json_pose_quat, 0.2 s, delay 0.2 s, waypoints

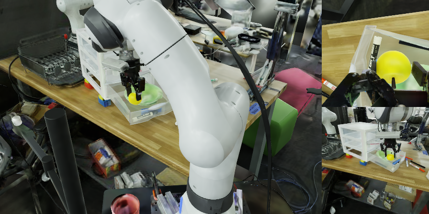R 573 195 139, -16 -3 -99, 79 60 -15, 56. Camera -531 169 793, 84 -7 -54, -8 -100 0
{"arm": {"position": [0.573, 0.195, 0.139], "rotation": [0.066, -0.445, -0.892, 0.049], "gripper": 0.056}}

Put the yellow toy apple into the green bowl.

{"arm": {"position": [0.632, 0.173, 0.141], "rotation": [0.035, -0.455, -0.890, 0.010], "gripper": 0.017}}
